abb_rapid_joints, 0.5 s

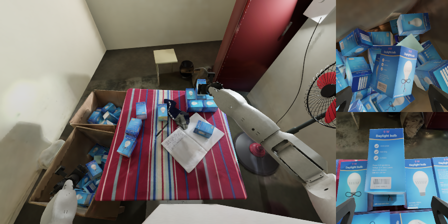R joints -37 -30 47 73 -72 -33 -37, 781 -202 170, 70 -3 -71, -5 -100 0, 88. L joints -28 17 28 -84 58 32 -18, 274 628 -69, 43 30 -85, 78 -60 19, 89. Torso joints -161. Base. Head 0 57. Camera 160 62 830, 55 0 -84, 0 -100 0
T_ROB_R: MoveAbsJ [-37.3,-29.8,47.3,73.2,-71.5,-33.3,-37.5], vmax, fine, tool0;
T_ROB_R: g_MoveTo 88.0;
T_ROB_L: MoveAbsJ [-28.4,17.1,27.9,-84.1,57.7,32.0,-17.8], vmax, fine, tool0;
T_ROB_L: g_MoveTo 89.2;
Set_torso [-161.1];
Set_base [0.0,0.0,0.0];
Set_head [0.0,57.0];

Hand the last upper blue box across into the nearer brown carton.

T_ROB_R: MoveAbsJ [-40.6,-25.9,49.7,62.9,-68.7,-30.4,-31.6], vmax, fine, tool0;
T_ROB_R: g_MoveTo 88.7;
T_ROB_L: g_MoveTo 89.6;
Set_head [0.0,57.1];
